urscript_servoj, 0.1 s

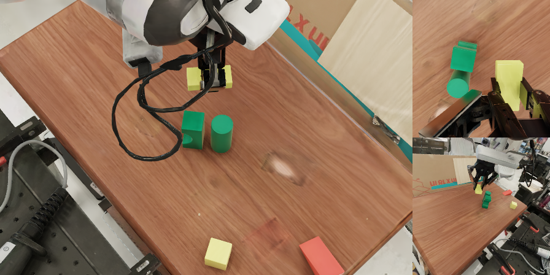R joints -17 25 19 -122 -17 146 48, 572 27 86, 0 0 -100, 55 83 0, 28. Camera 290 -321 812, 27 34 -90, 78 -62 0
servoj([-0.2945, 0.4433, 0.3302, -2.1306, -0.2912, 2.5516, 0.8373])
rq_move(173)

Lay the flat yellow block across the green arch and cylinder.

servoj([-0.3251, 0.3574, 0.3150, -2.2387, -0.2453, 2.5856, 0.9068])
rq_move(254)
